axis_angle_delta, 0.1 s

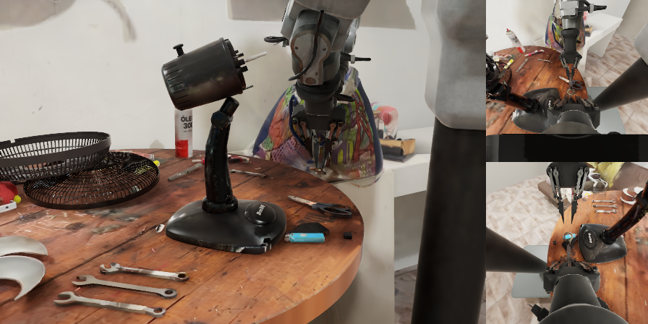R 269 -34 108, 0 50 -87, 100 0 0, 12. L 266 74 166, 0 -57 -82, -100 0 0, 24. Camera 205 997 411, 21 -94 -28, -97 -22 1

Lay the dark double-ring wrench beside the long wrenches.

right position: 0.0 0.0 0.0; rotation: 0.13 0.91 0.39 0.1; gripper: 0.0
left position: 0.2 -1.2 -0.6; rotation: -0.88 0.19 0.44 1.1; gripper: 2.6
